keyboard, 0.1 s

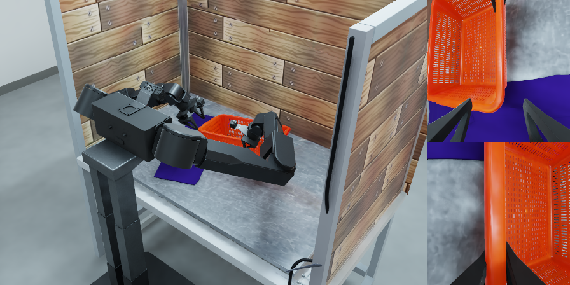R 137 1073 1546, -25 88 39, 40 -27 87, 14. L -61 1000 1616, 60 80 -3, -41 28 -87, 64. Camera 1208, 0 56 83, 100 0 0

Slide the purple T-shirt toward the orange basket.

R> r1 x14
